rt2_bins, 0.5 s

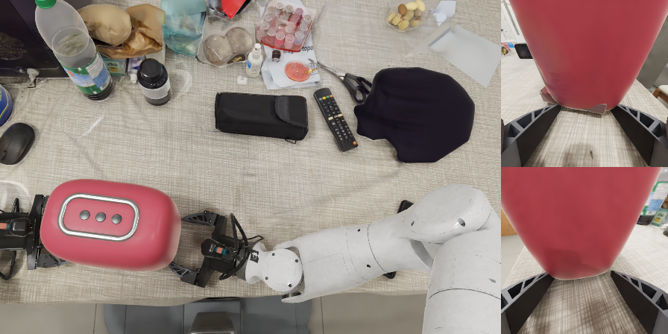R 234 70 12, 30 86 -41, 95 -32 1, 89. L 257 277 13, 3 -91 -41, -100 -4 0, 90. Camera 154 0 847, 29 -10 -95, -3 -99 10

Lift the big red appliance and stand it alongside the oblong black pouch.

0 129 142 131 128 128 128 0 129 117 127 128 128 128 0
